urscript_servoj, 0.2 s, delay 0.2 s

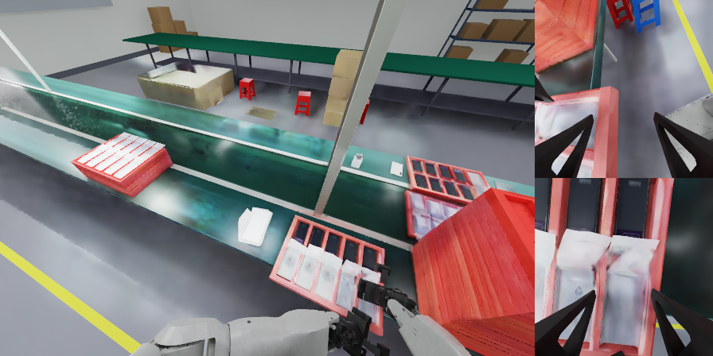R joints 32 -35 7 111 -69 -35 -45, 328 -352 52, 39 -12 -91, -33 -94 -1, 82. L joints 22 13 -91 -85 -18 16 20, 196 -295 24, -2 -74 -67, -83 39 -41, 89. Torso joints -170. Base. Camera 157 59 881, 69 0 -72, 0 -100 0
servoj([0.5517, -0.6107, 0.1160, 1.9449, -1.2044, -0.6145, -0.7823]) # right
rq_move(23) # right
servoj([0.3780, 0.2317, -1.5816, -1.4775, -0.3171, 0.2829, 0.3565]) # left
rq_move(3) # left
set_torso([-0.170])
set_base([0.000, 0.000, 0.0000])

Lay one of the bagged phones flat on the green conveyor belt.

servoj([0.5484, -0.6094, 0.1418, 1.9076, -1.1719, -0.5841, -0.7567]) # right
rq_move(24) # right
servoj([0.3537, 0.2310, -1.5733, -1.4631, -0.3308, 0.2689, 0.3388]) # left
